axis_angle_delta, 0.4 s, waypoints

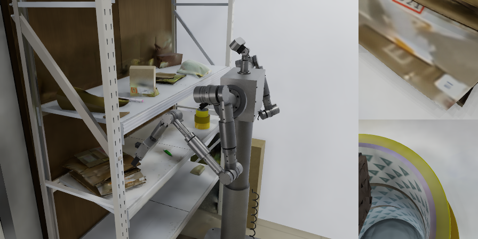R 357 -527 151, 73 21 -65, 28 -96 0, 52. L 366 444 158, 57 -1 -82, 2 -100 3, 56. Camera -350 1654 881, 35 -87 -34, -93 -38 0

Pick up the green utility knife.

right position: -0.3 -0.1 1.5; rotation: -0.43 0.01 0.90 0.3; gripper: 5.2
left rotation: -0.20 -0.91 -0.36 0.1; gripper: 5.6
